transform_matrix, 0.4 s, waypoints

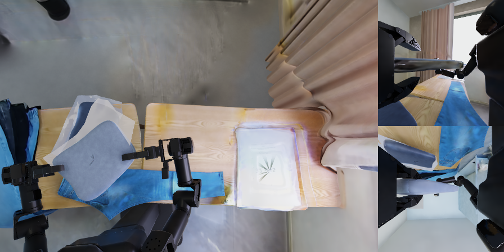R 396 -122 286, 0 100 -1, 1 1 100, 36. L 397 126 289, 0 -100 0, 0 0 -100, 79. Camera 385 -412 1196, 12 -2 -99, -17 -99 0
right matrix: -1.000 0.008 0.001 0.396 0.001 0.014 1.000 -0.122 0.008 1.000 -0.014 0.286; gripper: 0.036
left matrix: -1.000 -0.001 -0.004 0.397 0.004 0.000 -1.000 0.126 0.001 -1.000 0.000 0.289; gripper: 0.079

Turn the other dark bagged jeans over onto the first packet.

right matrix: -1.000 0.007 0.002 0.396 0.002 0.006 1.000 -0.123 0.007 1.000 -0.006 0.288; gripper: 0.000
left matrix: -1.000 -0.005 -0.004 0.397 0.004 0.006 -1.000 0.126 0.005 -1.000 -0.006 0.288; gripper: 0.081
